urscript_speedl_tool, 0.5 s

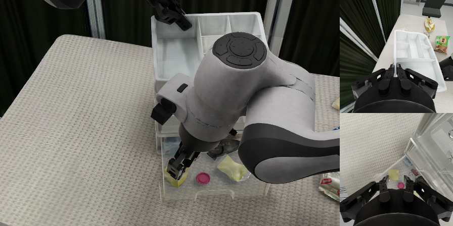R 32 708 514, -20 97 14, 57 0 82, 47. L 26 537 735, 61 79 3, 5 0 -100, 5. Camera 769, 0 74 67, 100 0 0

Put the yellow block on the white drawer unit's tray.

speedl(in_tool([0.002, -0.004, 0.012, 0.00, 0.00, 0.01]), a=5) # right
rq_move(113) # right
speedl(in_tool([0.000, 0.000, 0.000, 0.00, 0.00, 0.00]), a=5) # left
rq_move(254) # left
